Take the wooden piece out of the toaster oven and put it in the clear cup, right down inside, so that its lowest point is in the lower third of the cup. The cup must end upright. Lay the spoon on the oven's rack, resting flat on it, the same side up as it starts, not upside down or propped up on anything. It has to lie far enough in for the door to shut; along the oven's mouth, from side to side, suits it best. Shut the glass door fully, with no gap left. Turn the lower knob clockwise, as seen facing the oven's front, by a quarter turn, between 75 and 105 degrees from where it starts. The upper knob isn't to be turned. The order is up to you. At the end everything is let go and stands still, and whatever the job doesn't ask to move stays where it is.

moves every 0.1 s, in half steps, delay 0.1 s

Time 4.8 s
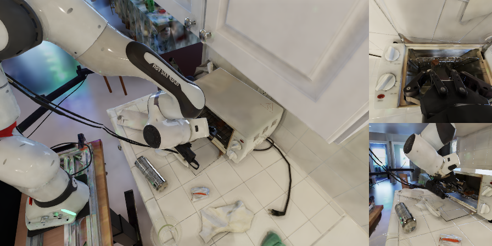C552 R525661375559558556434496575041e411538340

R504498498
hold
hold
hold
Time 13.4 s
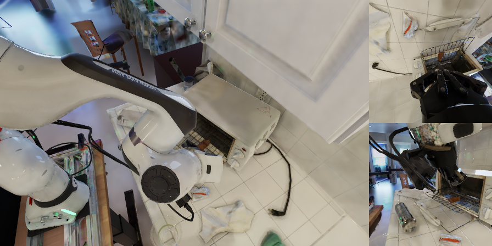C552 R511645330530576558438469572000e397528297

R500510516
R499514504
R500514497
R500514494
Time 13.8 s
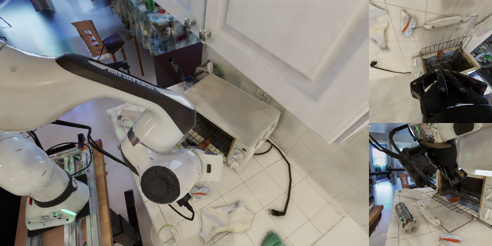C552 R511644333530574560436469570000e396528296

R500516494
R491536511498502487540
R485556527501502474540
R478574541500502466537
R472580542499502467528
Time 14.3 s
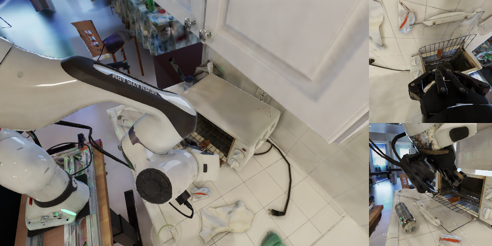C552 R511648337538568562434473570021e398528299

R477570530495502472520
R487560521493502478511
R494550516494500482500
R498542514496500486500
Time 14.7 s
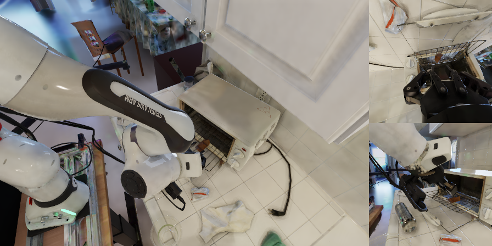C552 R508656343547563562432482571041e403529306

R498540512496500489500
R496536507497500492500
R495532506497500492500
R493530505498500493500
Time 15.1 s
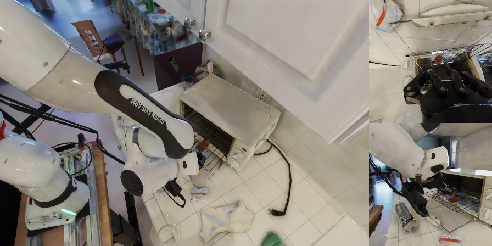C552 R509660346551560562431485570040e406530316

R493528505498502493500
R492528506
R490524505
R489520504
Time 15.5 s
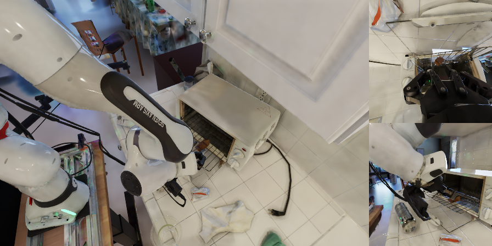C552 R510662347553558562431487571040e407531321

R489516501
R490512499
R490510499
R492506501
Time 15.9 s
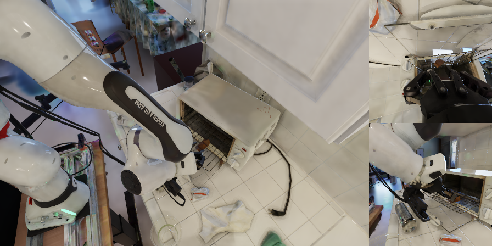C552 R509663347553559561431488571040e408531323

R494502500
hold
hold
hold
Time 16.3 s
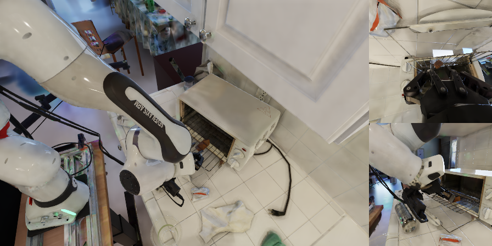C552 R508664347553559561431488571040e408531323

hold
R506504505501498498500
R509510511
R514516512503498497500
R515520507
R517520504
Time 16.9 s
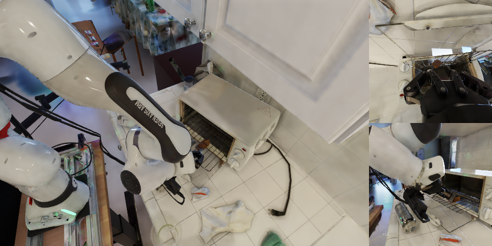C552 R509665350553557563430487570040e409532326

R521518503
R525516505
R524512502
R520510498
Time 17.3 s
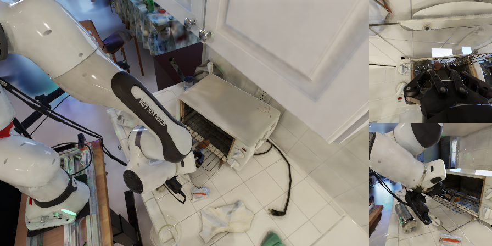C552 R510667352553557563429488570040e410534331

R517506496
R514504496
R514502496
R511502496
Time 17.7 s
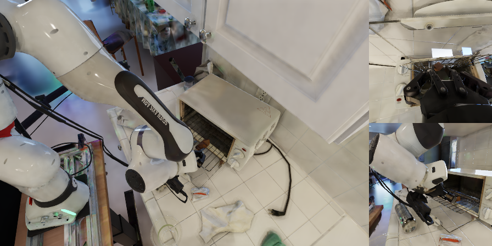C552 R511667351553557563429489570040e411535333

R508502499
R504502501502500501460
R500502503502500501460
R499502502502500501463
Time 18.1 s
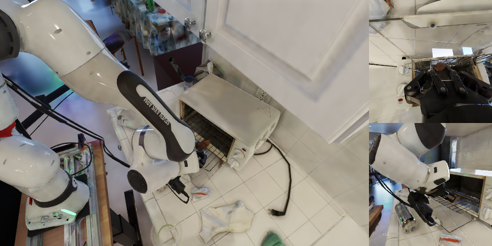C552 R512667352553557563429488570028e412536334

R498502499500500500472
R497502497500500500474
R497502497500500500474
R497502497500500500474
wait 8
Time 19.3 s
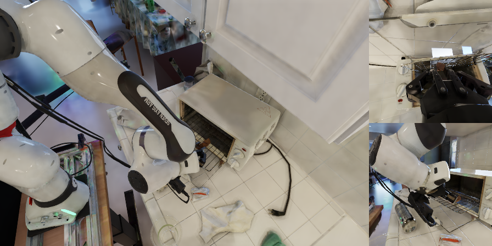C552 R512667352553556563430488570026e412535333

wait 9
R499492502
R499482504
R499462504
R499442504
R499442504
R501446508504498498475
R500456513506498500478
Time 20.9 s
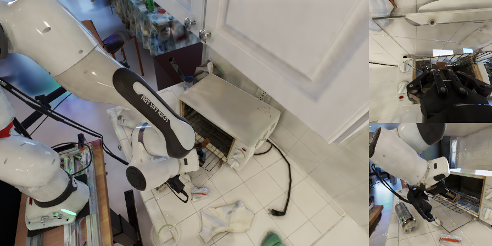C552 R512664350554558561431489571022e410533329

R500468516506496500478
R500472518504496498478
R503474518
R503476515
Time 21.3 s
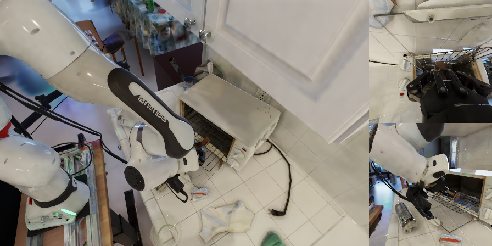C552 R511662351553558562430489571022e408532325

R505482510
R505488504
R504494501
hold
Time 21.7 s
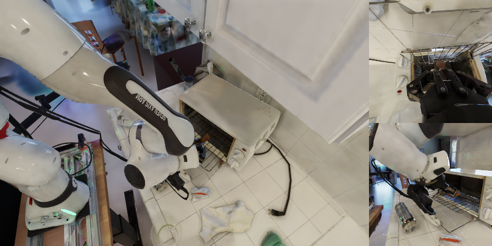C552 R512660352553556563429488570022e407531323

hold
R503504500
R503504500
R503504500
R503504500
R503504500
R503504500
R503504500
R501504498
hold
